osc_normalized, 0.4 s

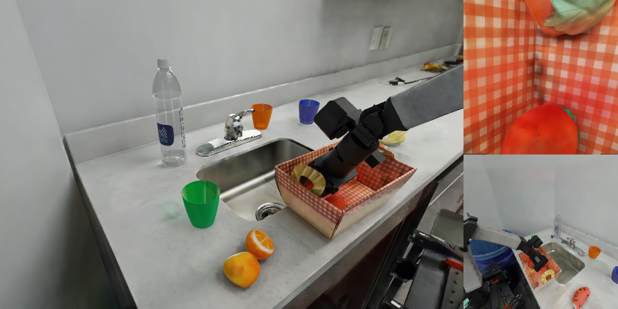R 384 41 24, 46 -8 -89, -89 -2 -45, 23. Camera 87 469 418, 69 -51 -50, -59 -81 1

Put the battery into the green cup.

[0.005, 0.003, 0.004, 0.005, -0.014, 0.002, 0.53]
